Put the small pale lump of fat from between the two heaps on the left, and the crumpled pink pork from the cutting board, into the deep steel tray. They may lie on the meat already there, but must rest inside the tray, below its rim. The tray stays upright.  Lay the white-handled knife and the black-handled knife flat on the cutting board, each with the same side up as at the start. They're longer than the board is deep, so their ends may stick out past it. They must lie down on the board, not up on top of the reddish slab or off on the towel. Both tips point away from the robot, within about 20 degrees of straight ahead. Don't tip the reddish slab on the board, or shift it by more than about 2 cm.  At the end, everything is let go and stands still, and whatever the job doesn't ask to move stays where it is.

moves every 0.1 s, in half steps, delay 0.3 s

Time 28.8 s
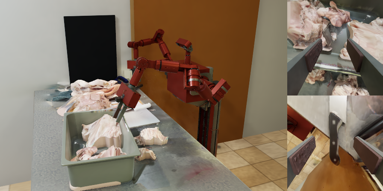C520 R485675831502600492415506552064e531590883 L465645566456588484459496591042e563590591

hold
R496522499e490502498
R497572497502500501500e474512501
R502606494e462522505
R508586495e470520506
R508538496e487510502
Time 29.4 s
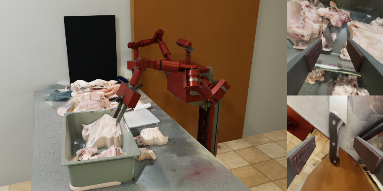C520 R485681830502600493414505551064e529592883 L465645566456588484459496591042e563590591

R501506498
hold
hold
hold
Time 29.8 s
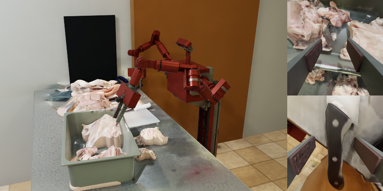C520 R486692830502600493414505551064e525594884 L465645566456588484459496591042e563590591

R500500500498500499460
R500500500498500499460
R500500500500500500460
R500500500500500500466
R500500500500500500466
